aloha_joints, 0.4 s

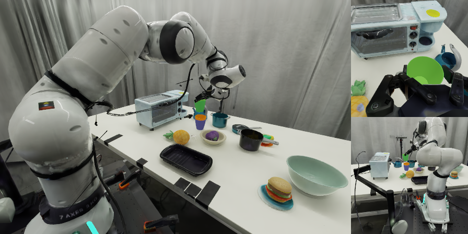R joints 2 46 6 -73 55 115 71, 746 264 211, 2 80 -60, 100 -2 0, 77. Camera 28 -379 468, 58 73 -37, 78 -62 0
[0.038, 0.801, 0.103, -1.279, 0.963, 2.003, 1.231, 0.88]

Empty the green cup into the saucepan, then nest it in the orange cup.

[-0.010, 0.916, 0.138, -1.256, 1.035, 2.020, 1.116, 0.43]
